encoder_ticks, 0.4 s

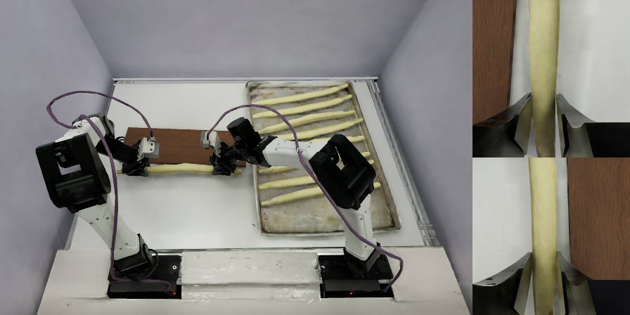R joints 43 121 78 0 -35 -26, 314 113 49, 3 82 -57, 100 -6 -4, 27. L joints 19 110 74 -67 37 108, 311 337 48, 3 -63 -77, -99 -10 5, 27. Camera -109 45 859, 50 -1 -87, -1 -100 1
2538,3430,2933,2048,1648,1748,27,2267,3302,2894,1282,2472,3272,27

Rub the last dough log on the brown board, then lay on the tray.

2485,3482,3103,1925,1635,1702,12,2224,3419,3140,1192,2490,3253,12
